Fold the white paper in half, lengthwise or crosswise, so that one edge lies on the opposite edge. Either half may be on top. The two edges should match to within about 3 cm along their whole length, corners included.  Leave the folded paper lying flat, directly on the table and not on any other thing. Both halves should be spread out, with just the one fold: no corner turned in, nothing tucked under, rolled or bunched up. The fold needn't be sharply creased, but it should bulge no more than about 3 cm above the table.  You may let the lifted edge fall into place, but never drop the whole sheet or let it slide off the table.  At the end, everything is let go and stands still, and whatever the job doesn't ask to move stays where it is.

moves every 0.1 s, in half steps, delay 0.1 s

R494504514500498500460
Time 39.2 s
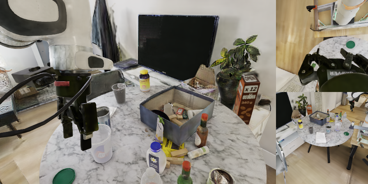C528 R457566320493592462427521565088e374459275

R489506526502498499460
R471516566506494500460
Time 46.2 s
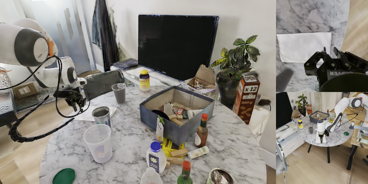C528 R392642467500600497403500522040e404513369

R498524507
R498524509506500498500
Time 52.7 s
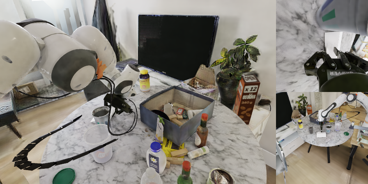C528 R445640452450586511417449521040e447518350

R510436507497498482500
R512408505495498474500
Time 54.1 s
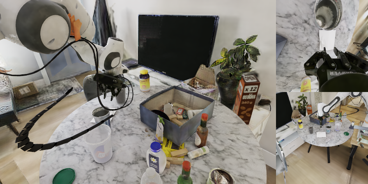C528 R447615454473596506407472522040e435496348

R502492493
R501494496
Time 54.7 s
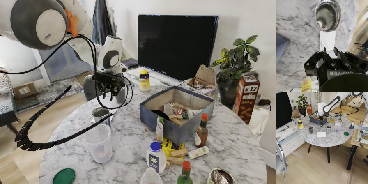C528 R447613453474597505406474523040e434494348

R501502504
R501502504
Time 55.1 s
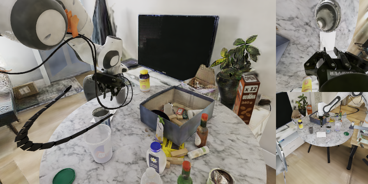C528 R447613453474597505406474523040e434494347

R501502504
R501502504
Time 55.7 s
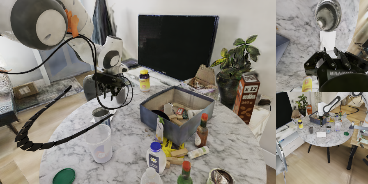C528 R447613453475597506406474523040e434494347

hold
hold
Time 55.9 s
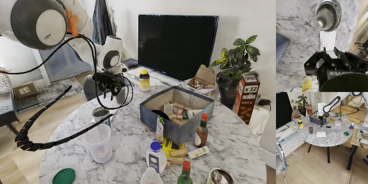C528 R447613453475597506406474523040e434494347

done
